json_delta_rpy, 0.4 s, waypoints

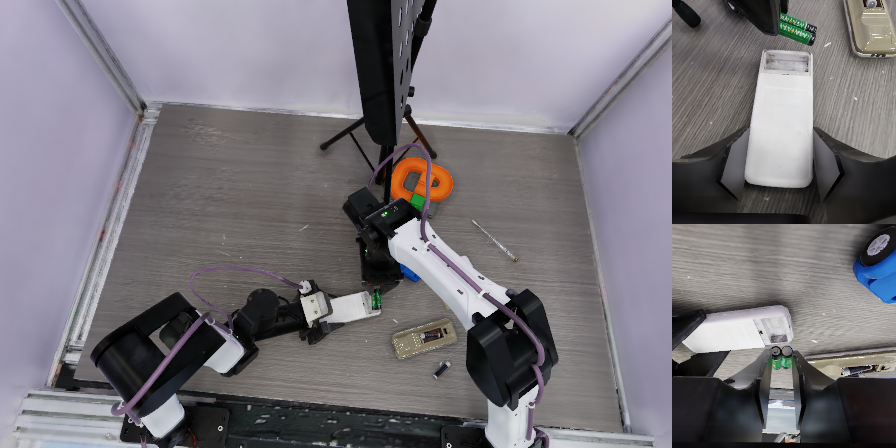R 283 -66 63, -1 2 -100, 12 -99 -2, 19. L 238 14 18, 34 -89 -29, -93 -36 1, 55. Camera 61 6 892, 40 2 -92, 7 -100 1

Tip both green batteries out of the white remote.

{"right": {"position": {"x": -12.5, "y": -36.0, "z": 5.0}, "rotation": {"roll": 0.3, "pitch": 3.7, "yaw": -22.1}, "grip": 0.14}, "left": {"position": {"x": 1.8, "y": 6.6, "z": -9.0}, "rotation": {"roll": 2.4, "pitch": -0.1, "yaw": 1.3}, "grip": 0.18}}
